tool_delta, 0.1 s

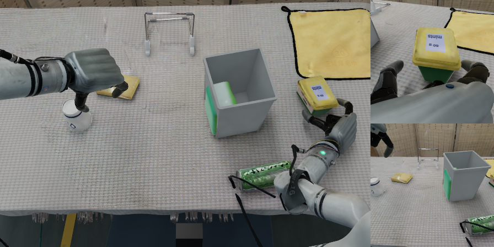R 364 803 447, -29 39 87, 95 -1 32, 90, tips 15 70 144, 11 152 154, -3 82 89, -22 83 86, -36 84 76. L -188 603 359, -14 98 -10, 80 17 57, 57, tips -4 82 134, 11 132 148, 17 78 85, 32 81 77, 49 80 70. Camera 849, -1 89 45, 100 2 0

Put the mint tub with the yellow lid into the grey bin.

R499498501501500500458t500513493i498485501l500500500 L500500500500500500497t500500500i500500500
